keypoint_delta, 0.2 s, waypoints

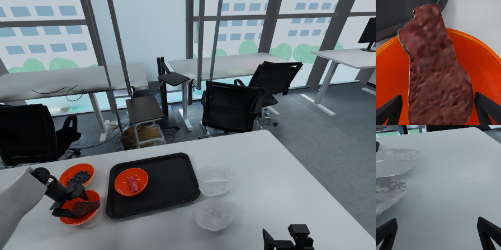R 294 636 287, -1 38 92, 100 3 0, 89. L -447 727 427, 50 86 -6, -13 1 -99, 78. Base. Camera 775, 0 58 81, 100 0 0

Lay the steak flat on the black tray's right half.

R500501500500500500500500500 L502503500500502521496502480 B500500500
